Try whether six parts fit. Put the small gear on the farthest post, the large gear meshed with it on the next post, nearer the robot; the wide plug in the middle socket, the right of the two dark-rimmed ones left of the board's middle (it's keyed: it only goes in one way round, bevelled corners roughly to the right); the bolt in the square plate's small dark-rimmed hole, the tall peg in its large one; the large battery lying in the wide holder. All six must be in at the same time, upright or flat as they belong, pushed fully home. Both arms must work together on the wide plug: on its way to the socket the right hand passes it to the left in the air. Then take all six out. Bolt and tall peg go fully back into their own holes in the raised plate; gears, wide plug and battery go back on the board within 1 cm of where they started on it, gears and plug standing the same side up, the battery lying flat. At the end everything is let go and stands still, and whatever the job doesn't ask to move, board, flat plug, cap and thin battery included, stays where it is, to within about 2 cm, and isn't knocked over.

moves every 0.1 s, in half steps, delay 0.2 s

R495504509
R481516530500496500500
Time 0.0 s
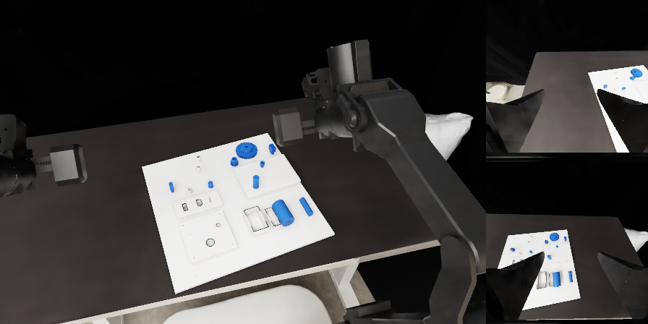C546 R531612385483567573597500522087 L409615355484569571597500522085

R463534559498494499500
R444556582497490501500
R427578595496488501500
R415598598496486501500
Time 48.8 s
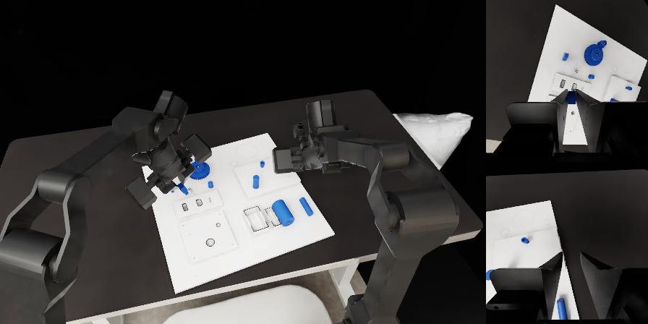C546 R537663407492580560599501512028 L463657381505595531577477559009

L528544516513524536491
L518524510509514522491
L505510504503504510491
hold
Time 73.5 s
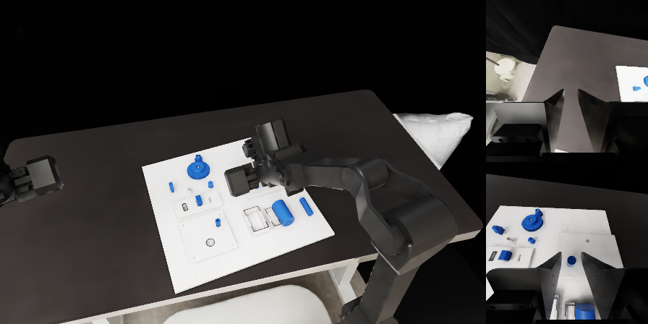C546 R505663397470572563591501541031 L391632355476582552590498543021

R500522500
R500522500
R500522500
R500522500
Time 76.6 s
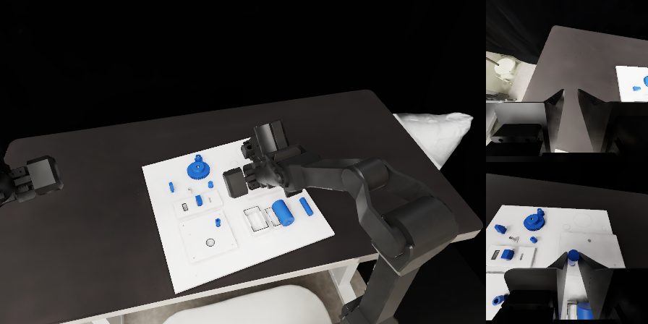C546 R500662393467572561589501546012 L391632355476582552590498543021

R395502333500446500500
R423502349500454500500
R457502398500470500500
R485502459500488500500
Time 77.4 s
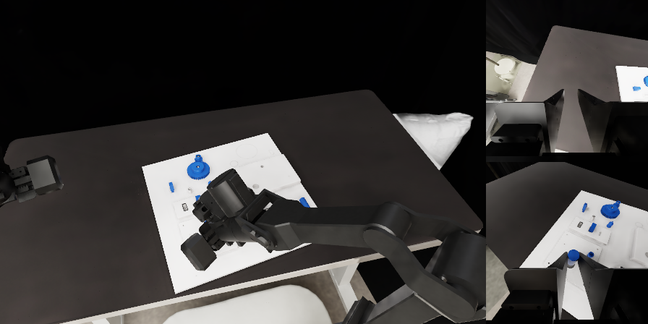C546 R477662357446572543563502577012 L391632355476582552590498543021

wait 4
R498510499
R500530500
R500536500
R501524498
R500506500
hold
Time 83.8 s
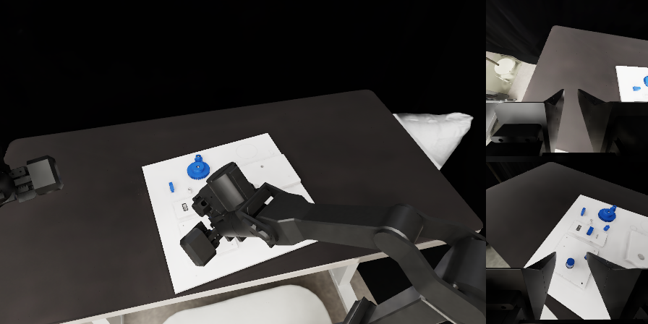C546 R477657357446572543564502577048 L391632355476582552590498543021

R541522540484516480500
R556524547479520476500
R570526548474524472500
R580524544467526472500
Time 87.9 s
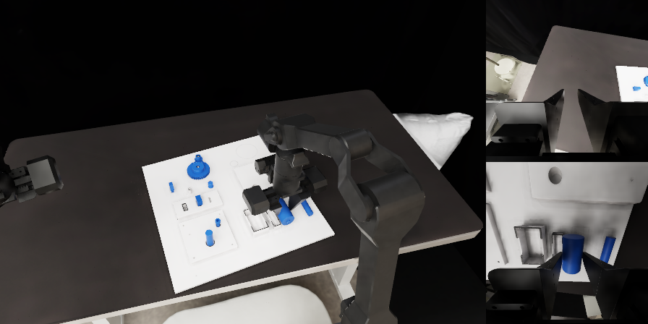C546 R521672374500600498592501539030 L391632355476582552590498543021

R500488500
R500496500
hold
hold
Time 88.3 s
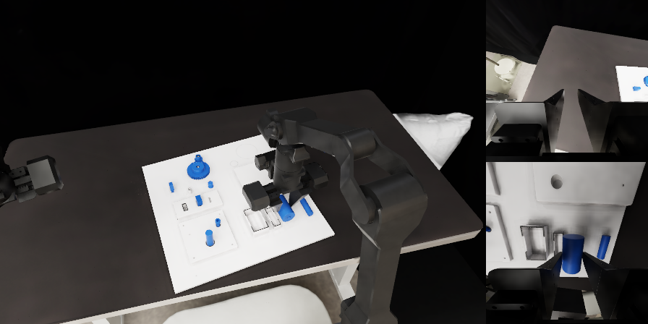C546 R521669374500600498592501539030 L391632355476582552590498543021

hold
R478494497
R432484487500504500500
R398474476500506500500
R414478474
R460490486
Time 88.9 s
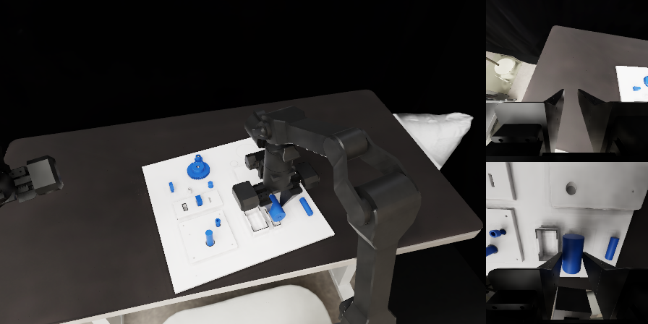C546 R513667372500600498593501538030 L391632355476582552590498543021

R493500496
hold
hold
hold
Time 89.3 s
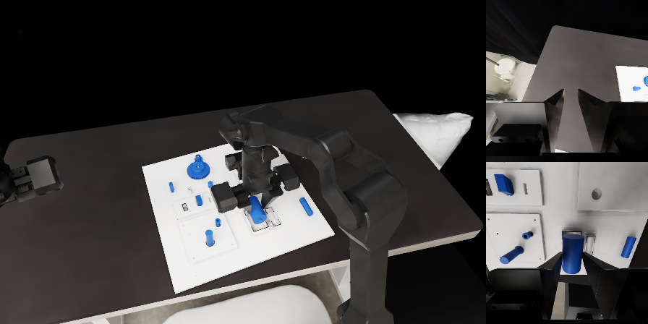C546 R505665370500600498593501536030 L391632355476582552590498543021

hold
R500504500
R500508500
R500510500500498500500
R501506498
R500506500
R500508500
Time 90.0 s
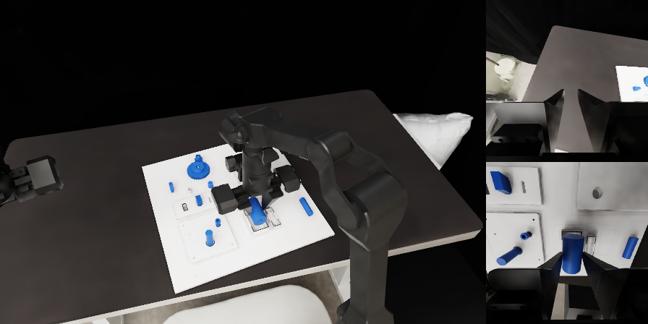C546 R505667370500600498593501537030 L391632355476582552590498543021

R500510500500498500500
R500508500
R500508500
R500506500
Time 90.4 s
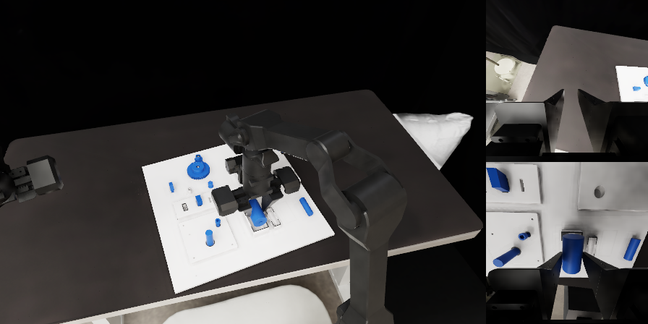C546 R505668370500600498593501537030 L391632355476582552590498543021

R500506500
R500506500
R500508500
R500508500
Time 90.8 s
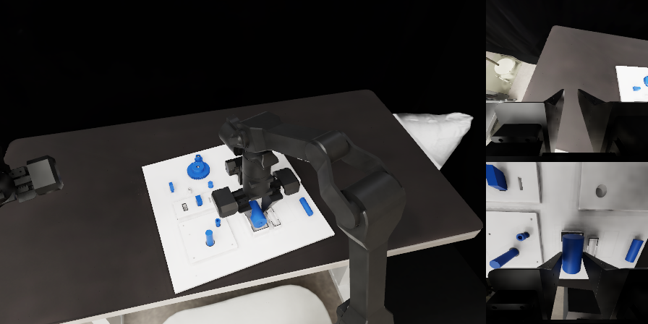C546 R505669370500600498593501538030 L391632355476582552590498543021

R500506500
hold
hold
hold
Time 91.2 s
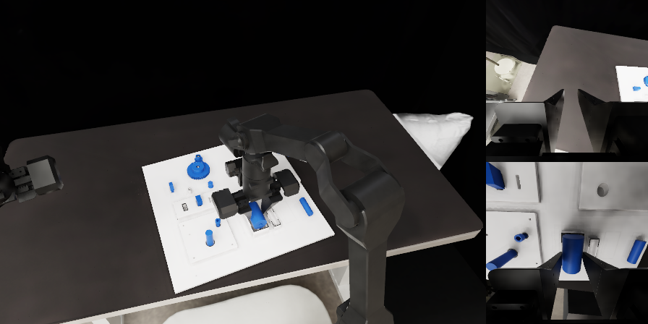C546 R505670370500600498593501538030 L391632355476582552590498543021

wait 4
R500506500
R500512500
R500516500
R499516502
R500510500
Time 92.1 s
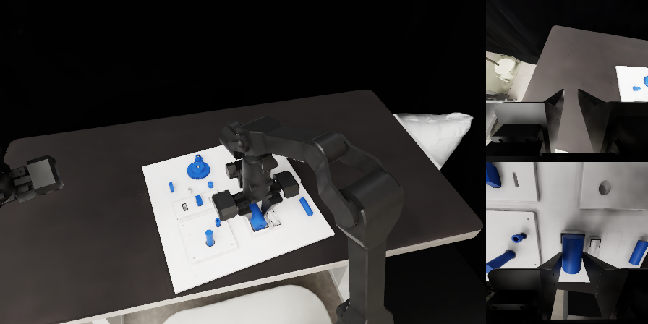C546 R505672370500600498593501538030 L391632355476582552590498543021

R500506500
R500506500
R501504498
hold
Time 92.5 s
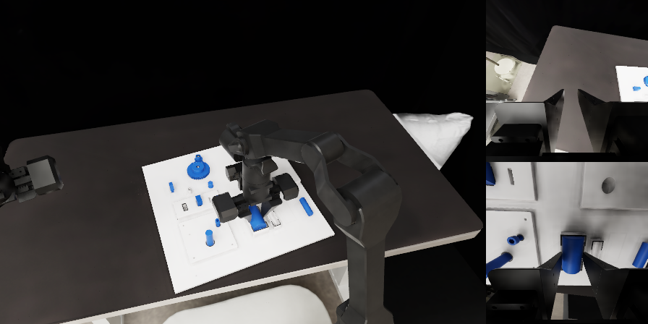C546 R505674370500600498593501538030 L391632355476582552590498543021

R500500500500500500514
R500502500500500500514
R500500500500500500510
hold
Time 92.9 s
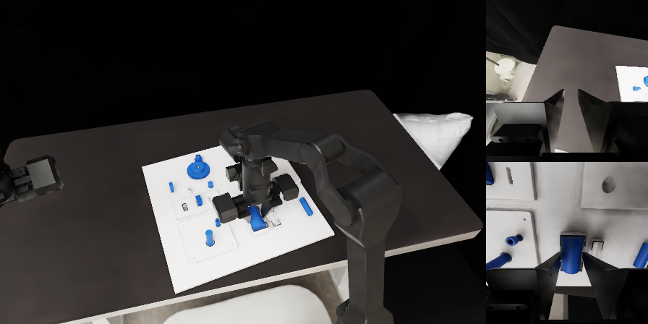C546 R505674370500600498593501538040 L391632355476582552590498543021

hold
hold
hold
hold
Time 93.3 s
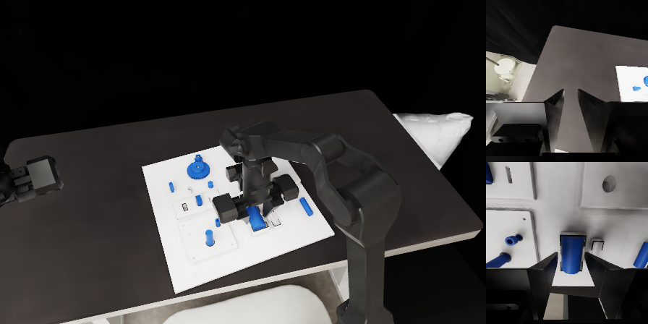C546 R505674370500600498593501538043 L391632355476582552590498543021

R500488500500500500506
R500476500500500500506
R500482500
R500482500
R500478500
R500482500
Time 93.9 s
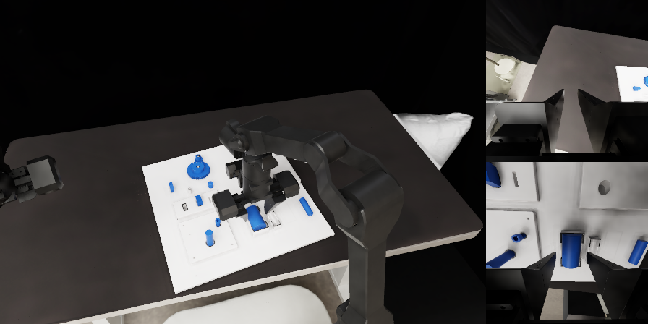C546 R505671370500600498593501538049 L391632355476582552590498543021

R500494500
hold
hold
hold
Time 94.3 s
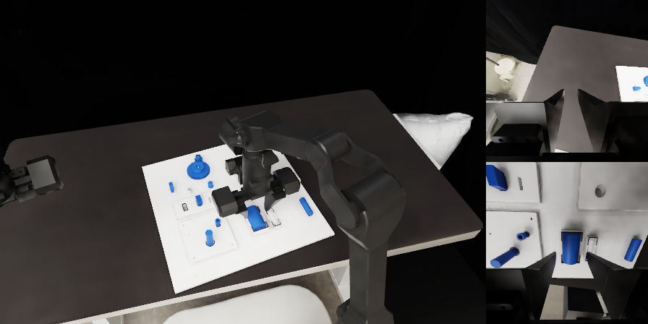C546 R505668370500600498593501538049 L391632355476582552590498543021

R499504502500508500500
R499508502500516500500
R499514504500512500500
R500518500
R500522500
R500520500
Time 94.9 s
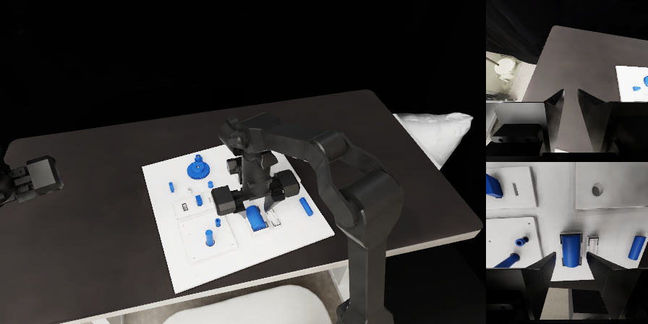C546 R504670370500600498595501531049 L391632355476582552590498543021

R500516500500500500493
R501510498500500500493
R501506498500500500481
R500502500500500500482
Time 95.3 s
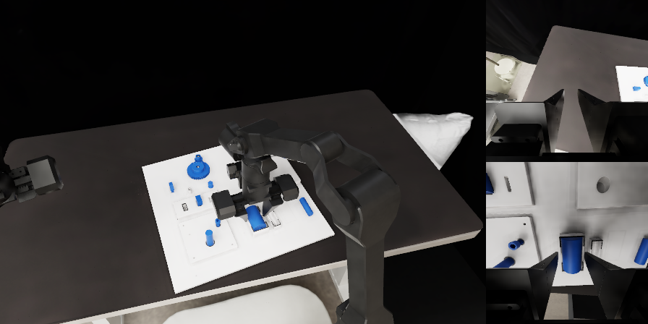C546 R504673370500600498595501531042 L391632355476582552590498543021

R501500498498500499492
R501500498498500499494
R500500500500500500494
R499500502500500500494
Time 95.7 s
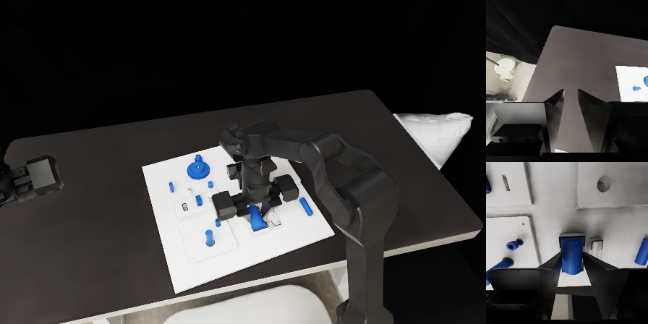C546 R505674370500600498595500531030 L391632355476582552590498543021

R500496500500500500504
R500492500
R500482500
R500474500
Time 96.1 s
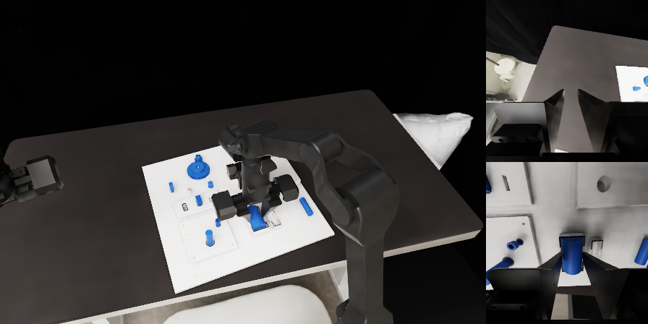C546 R505674370500600498595501531030 L391632355476582552590498543021

R500480500
R500480500
R500474500
R500480500
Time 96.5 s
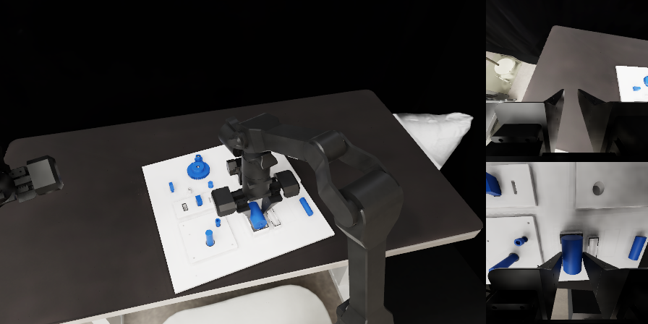C546 R505670370500600498595501531030 L391632355476582552590498543021

R500480500
R500476500
R499480502
R500494500
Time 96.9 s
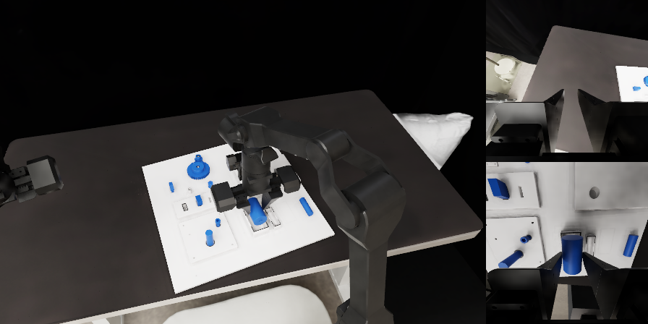C546 R504665370500600498595501531030 L391632355476582552590498543021

hold
hold
hold
hold
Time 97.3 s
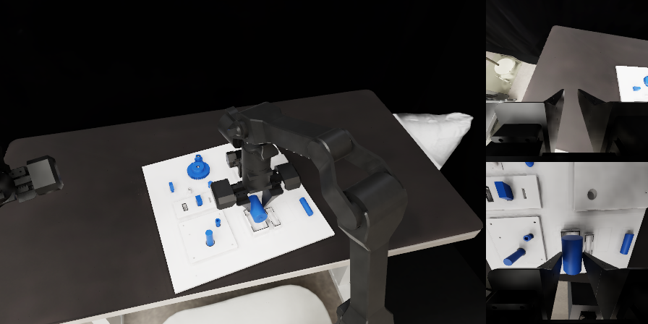C546 R505664370500600498595501531030 L391632355476582552590498543021

R521506507500498500500
R567524521500492500500
R605538528498486499500
R591532519501486498500
R542514506500494500500
R506504500
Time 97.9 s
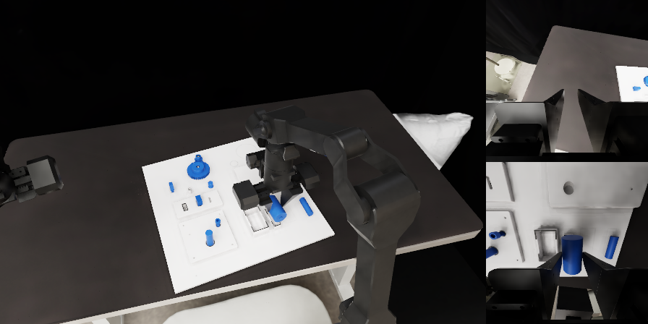C546 R518669374500600497593501537030 L391632355476582552590498543021

hold
hold
hold
R499510502500504500500
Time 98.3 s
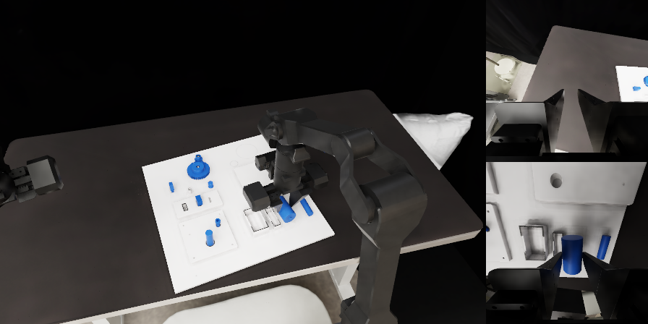C546 R521670374500600497592501539030 L391632355476582552590498543021

R497516501502506501500
R498520499500506500500
R500514500
R500510500
R500508500
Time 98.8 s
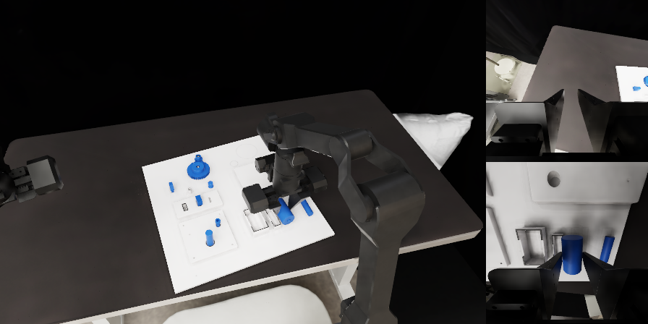C546 R521672374499600498593501536030 L391632355476582552590498543021

R500508500
R501506498500500500514
R499504497500500500514
R499502497500500500510
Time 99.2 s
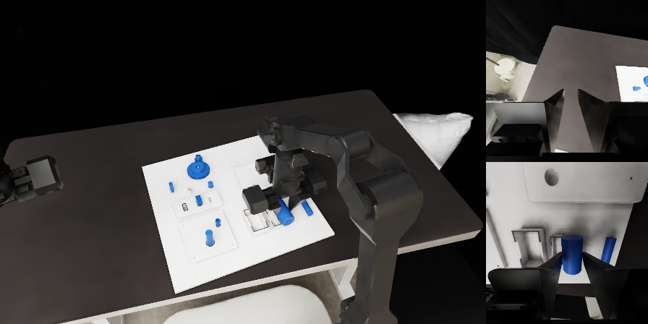C546 R521674375500600498594501535032 L391632355476582552590498543021

hold
hold
hold
hold
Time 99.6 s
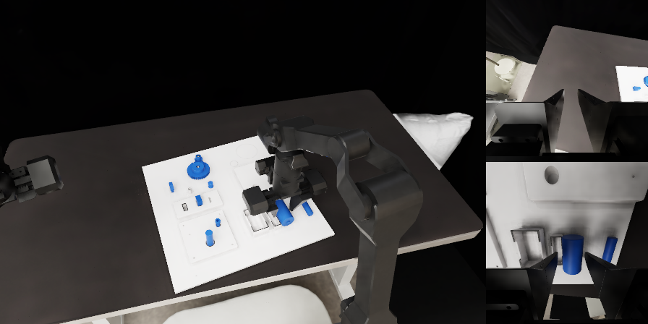C546 R521674374500600498593501535043 L391632355476582552590498543021

hold
R500488500
R500478500
R500474500
R500476500
R499476502
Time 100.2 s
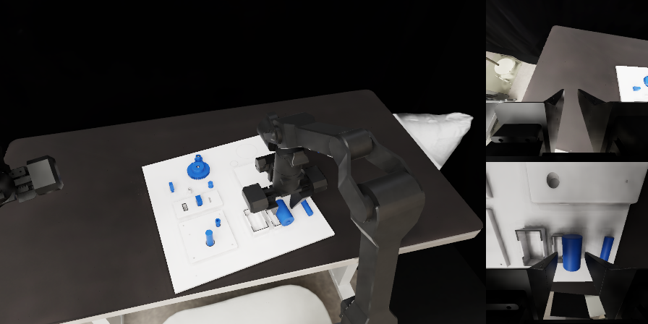C546 R521671374500600498593501535043 L391632355476582552590498543021

R499476502
R499486502
R500494500
hold
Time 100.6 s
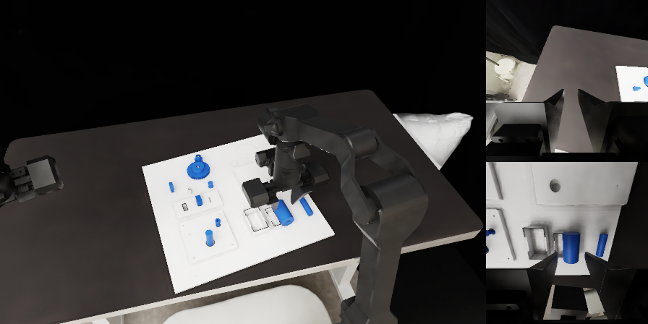C546 R521667374500600498593501535043 L391632355476582552590498543021

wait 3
R496500501502498501500
R481500500508494503500
R462500500516488508500
R444500498524484510500
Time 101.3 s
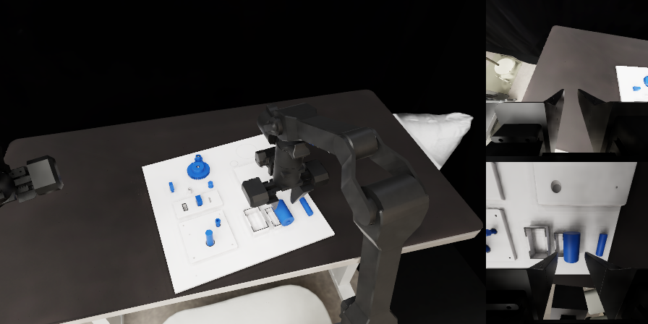C546 R520667374499600499593501536043 L391632355476582552590498543021

R430496495531480515500
R417492488534474518500
R412486480535472521500
R410482471536472523500
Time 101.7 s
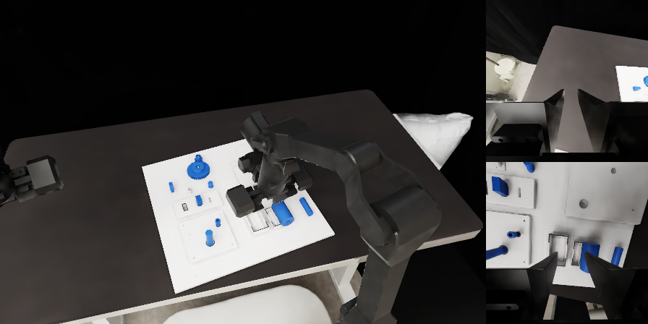C546 R508666373490598516588501548043 L391632355476582552590498543021

R411476465537472528500
R415474458534472529500
R425472453531474528500
R436472453525476526500
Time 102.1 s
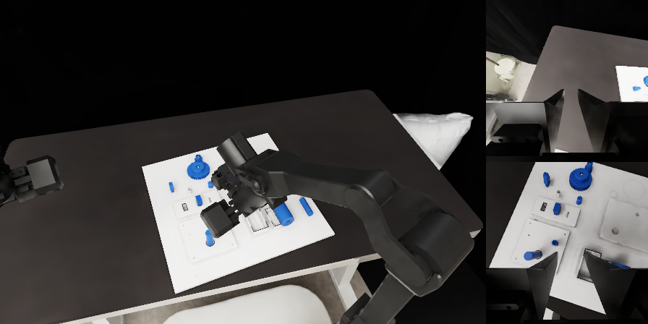C546 R488662366466586537575501566043 L391632355476582552590498543021

R449474457520480522500
R466480465515486518500
R480488478509492511500
R493494491504496506500
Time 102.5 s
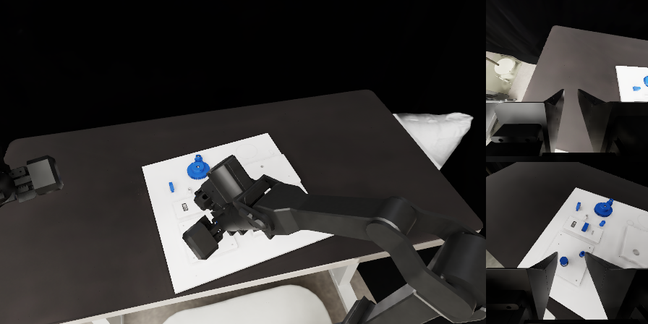C546 R478658359449575542565501576043 L391632355476582552590498543021

hold
hold
hold
hold
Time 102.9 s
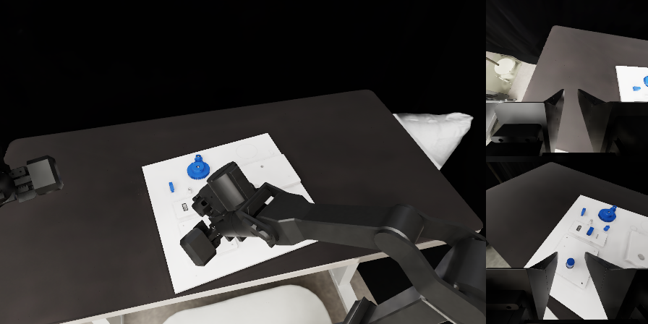C546 R477657357445572543563502577043 L391632355476582552590498543021

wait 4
R498508499
R498516499
R500524500
R500524500
R500524500
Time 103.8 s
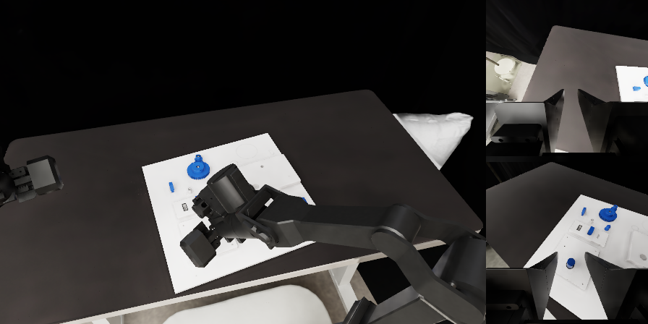C546 R477659357445571543563502577043 L391632355476582552590498543021

R500524500
R500524500
R500522500
R498522499
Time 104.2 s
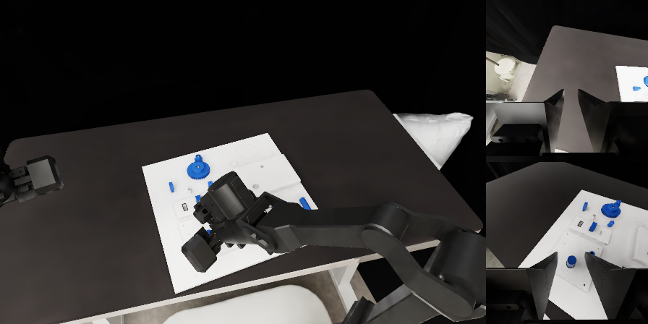C546 R477663357445571543563502577043 L391632355476582552590498543021

R500522500
R500522500
R500524500
R500516500500500500484
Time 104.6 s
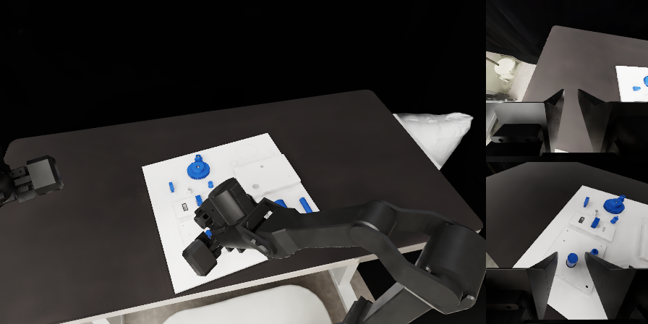C546 R477667357445571543563502577043 L391632355476582552590498543021

R501510498498500499484
R500506500498500499477
R500504500501500498487
R500500500500500500491
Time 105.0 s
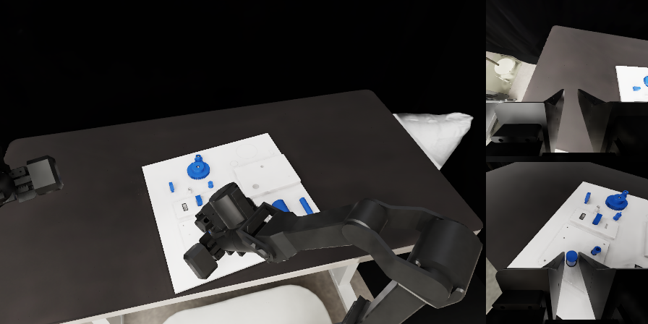C546 R477670357445572543563502577020 L391632355476582552590498543021

hold
hold
hold
R500496500500500500504
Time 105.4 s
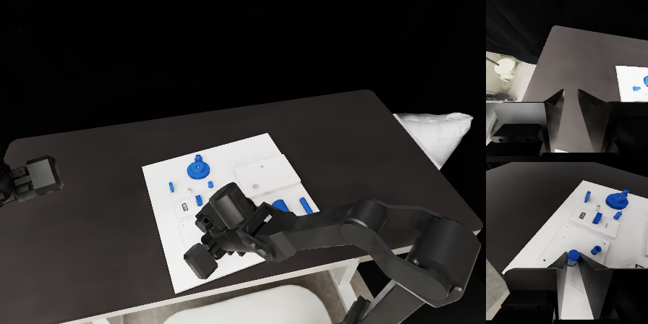C546 R477670357445572543563502577013 L391632355476582552590498543021

R498492499
R498482499
R500474500
R500478500
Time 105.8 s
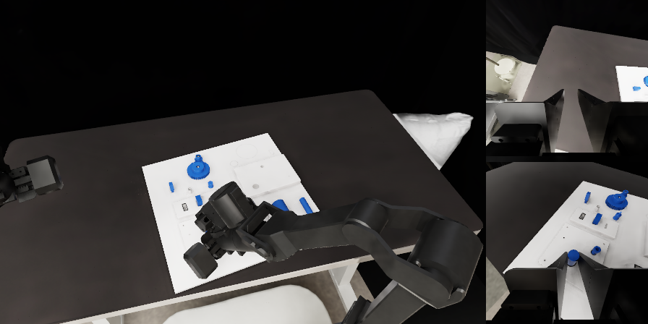C546 R477669357445572543563502577013 L391632355476582552590498543021

R500478500
R500474500
R500480500
R502480501
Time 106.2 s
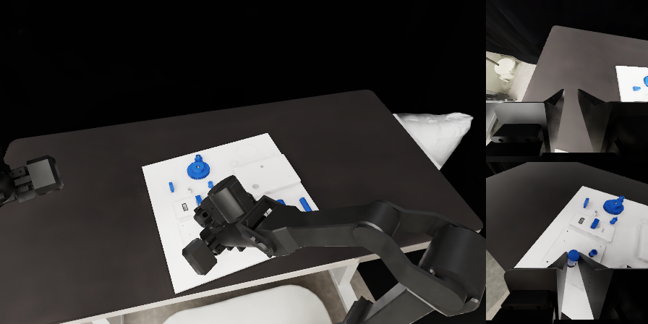C546 R477665357445572543563502577013 L391632355476582552590498543021

R500474500
R502480501
R502492501
hold
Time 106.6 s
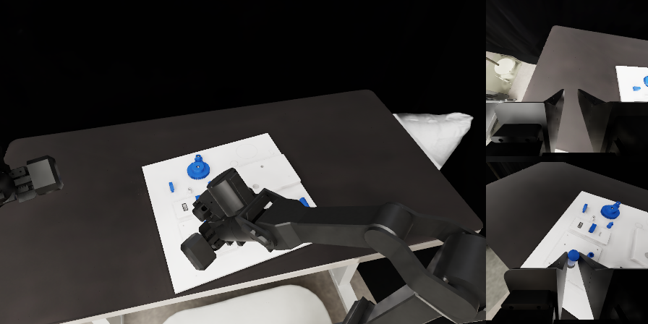C546 R477660357445572543563502577013 L391632355476582552590498543021

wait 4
R506502519500506500500
R527504569500520500500
R560506626500538500500
R594510664502550501500
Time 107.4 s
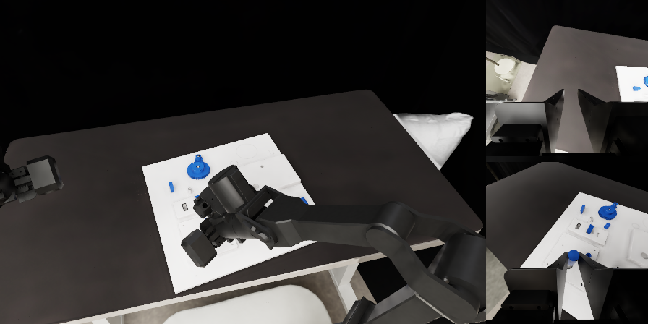C546 R479660362448572546567502574013 L391632355476582552590498543021

R617514665501554498500
R617516638501546498500
R584512586500530500500
R537508534500512500500
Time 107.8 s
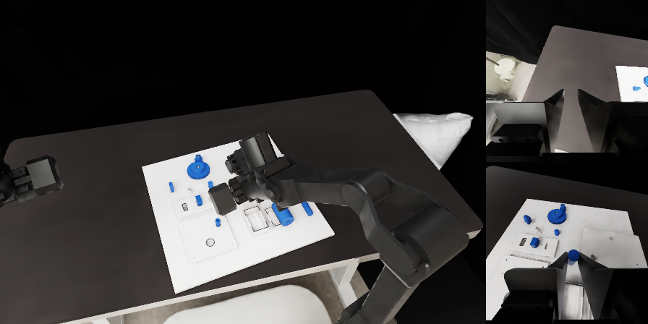C546 R497662390465572560587501549013 L391632355476582552590498543021

R504502508
hold
hold
hold
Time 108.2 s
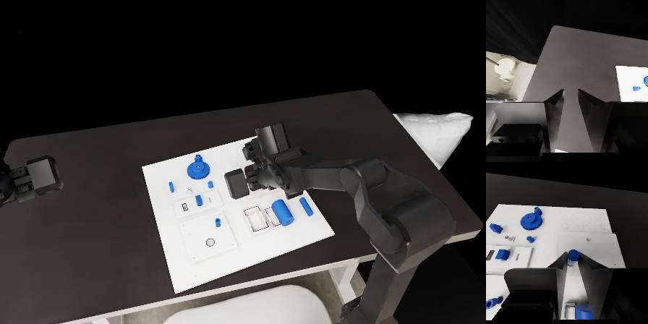C546 R505664397471572563591501541013 L391632355476582552590498543021

hold
R500504500
R501508498
R501512496
R501508498
R500508500
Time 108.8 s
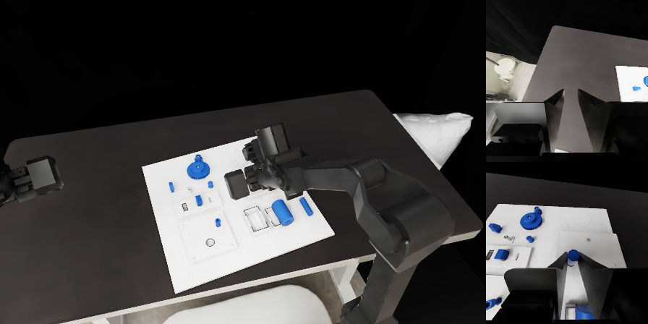C546 R505664397470572563591501541013 L391632355476582552590498543021

R501510498
R501512498
R501508498
R501506498
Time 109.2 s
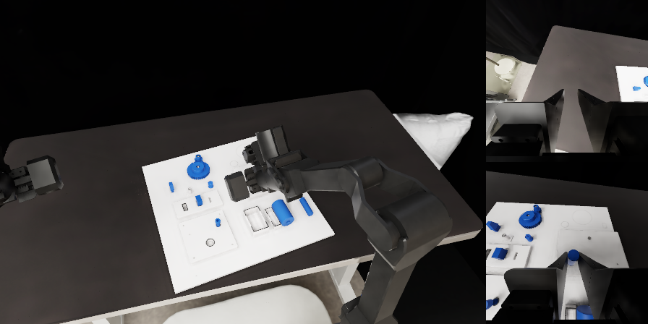C546 R505666397470572563591501541013 L391632355476582552590498543021

R501508498
R500510500
R500510500
R501510498
